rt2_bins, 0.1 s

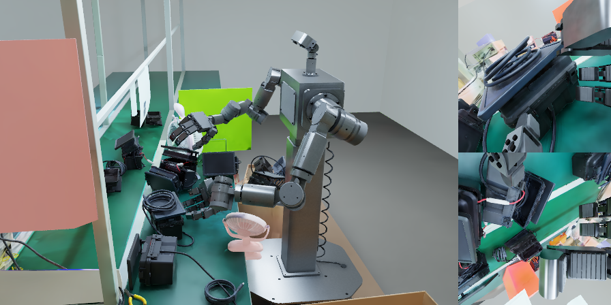R 513 -184 248, 57 1 -82, -74 -43 -52, 101, tips -59 -38 150, -91 -152 147, -67 -173 144, -6 -90 64. L 526 188 85, 84 36 -41, 31 -93 -17, 76, tips -58 70 137, -73 153 129, -53 184 130, -11 105 33. Camera 529 1772 906, -10 -93 -34, -99 11 0

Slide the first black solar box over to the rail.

0 129 128 130 129 127 128 44 128 128 128 128 128 128 128 128 128 128 128 128 132 132 128 128 128 128 102 128 128 128 128 128 128 128 128 128 128 128 128
